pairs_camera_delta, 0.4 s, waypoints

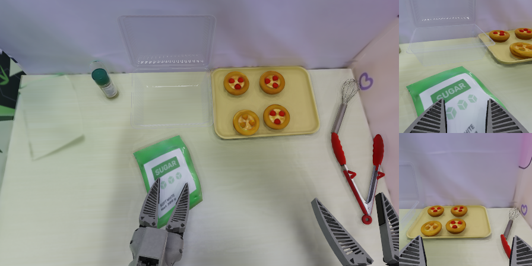R 281 129 454, -10 -78 62, 99 -5 10, 119. L -66 129 574, 12 -65 75, 98 18 0, 58. Camera 625, 6 -30 -95

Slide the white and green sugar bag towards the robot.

R: grip=-1 | L: position x=+6 y=+1 z=-2 rotation rx=-1.3 ry=-0.1 rz=+0.9 grip=-1
